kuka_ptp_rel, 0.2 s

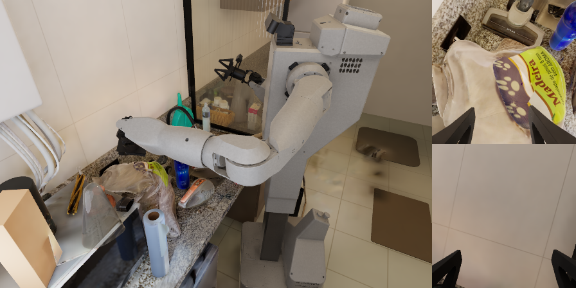R joints 28 6 -21 152 3 -12 14, 375 -320 769, 94 -8 33, -16 -96 22, 89. L joints 83 65 -88 -89 33 21 59, 660 286 608, 21 -50 -84, -98 -14 -16, 52. Camera 261 1120 1244, 7 -82 -56, -100 -9 0

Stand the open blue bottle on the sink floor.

R: GRIP(89.6)
L: PTP_REL {A1 -2.37, A2 -0.91, A3 -0.24, A4 -4.28, A5 2.45, A6 0.47, A7 -2.49}
L: GRIP(56.3)
